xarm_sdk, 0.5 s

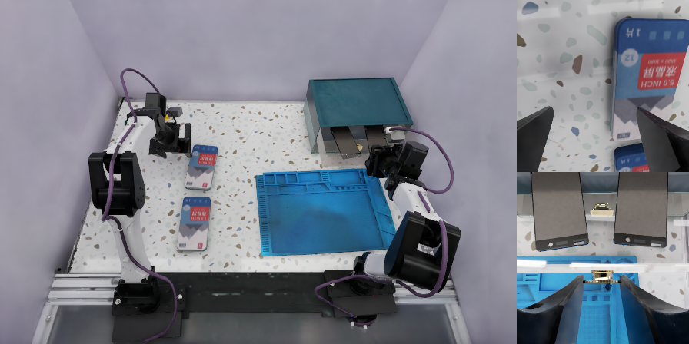R 353 -410 132, 86 0 -51, 0 -100 0, 39. L 465 244 73, 33 -19 -92, -16 -98 15, 86. Camera -158 30 957, 51 -6 -86, -8 -100 2
right.set_servo_cartesian([353.0, -409.8, 131.9, 179.5, -59.0, 0.3])
right.set_gripper_position(385)
left.set_servo_cartesian([465.4, 244.3, 73.2, 170.9, -20.8, -5.9])
left.set_gripper_position(850)

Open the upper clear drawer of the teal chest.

right.set_servo_cartesian([284.7, -407.4, 131.0, 181.4, -58.4, -0.7])
right.set_gripper_position(241)
left.set_servo_cartesian([465.2, 244.3, 73.2, 170.9, -20.7, -5.9])
